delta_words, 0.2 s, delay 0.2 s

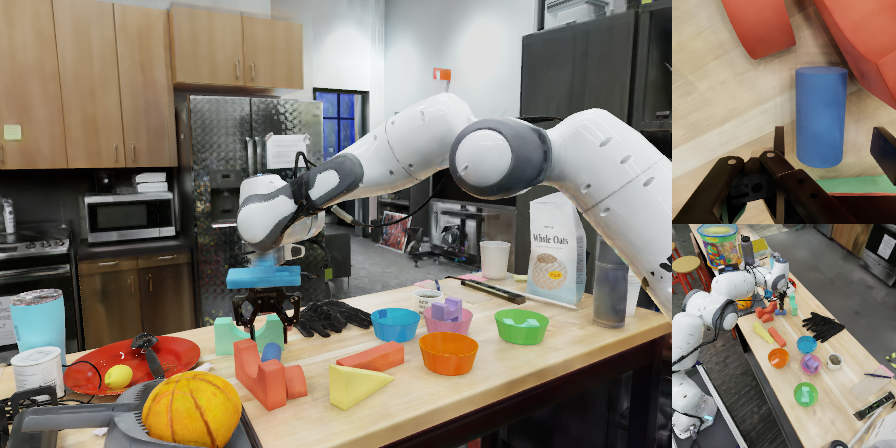R -147 382 898, 2 100 -1, -100 2 -2, 64. Camera 440, 0 15 99, 100 2 0

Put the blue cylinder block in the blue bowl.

R right 1 down 25 away 1 tipaway 1 ccw 2 tipleft 1 close 1
